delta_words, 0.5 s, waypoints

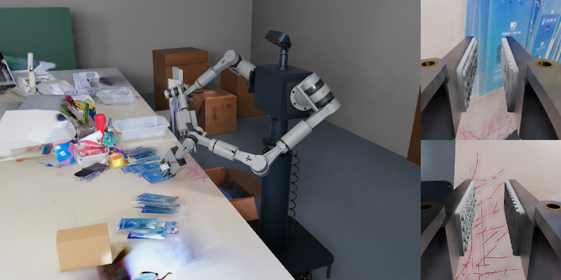R -87 712 1813, 20 78 -59, -95 0 -32, 20. L -214 780 1692, -40 68 61, -49 -73 49, 18. Camera 838, 0 34 94, 100 0 0

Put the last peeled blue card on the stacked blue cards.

R right 0 open 2 L right 23 up 49 near 24 ccw 1 open 2
